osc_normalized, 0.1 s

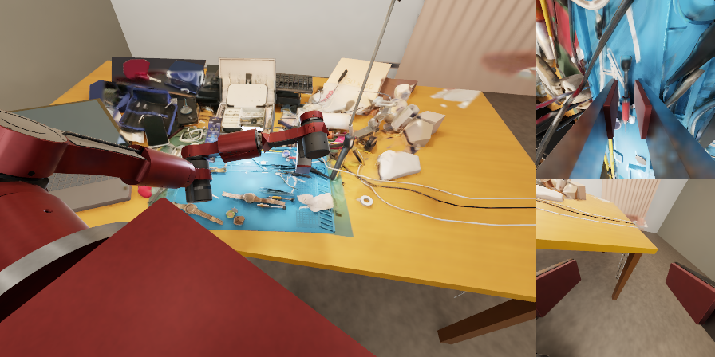R 428 -425 89, 94 -1 -33, 9 -95 29, 92. L 676 330 24, 39 24 -89, -76 -47 -46, 16. Base. Head 37 49. Camera 81 35 656, 53 39 -75, 60 -80 0

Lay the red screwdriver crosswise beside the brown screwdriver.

[0.000, 0.000, 0.000, 0.000, 0.000, 0.000, -0.99, 0.007, -0.005, -0.004, 0.000, 0.000, 0.000, 0.71, 0.000, 0.000, 0.000, 0.000, 0.000]
